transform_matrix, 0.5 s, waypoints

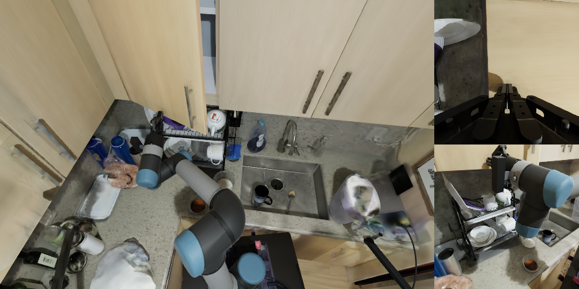R 494 415 610, 99 1 17, -17 0 99, 1. Camera -156 133 1300, 60 4 -80, 6 -100 0
matrix: -0.005 -0.170 0.986 0.494 1.000 -0.001 0.005 0.415 0.000 0.986 0.170 0.610; gripper: 0.001

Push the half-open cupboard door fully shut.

matrix: -0.003 -0.169 0.986 0.527 1.000 0.002 0.003 0.394 -0.002 0.986 0.169 0.610; gripper: 0.000
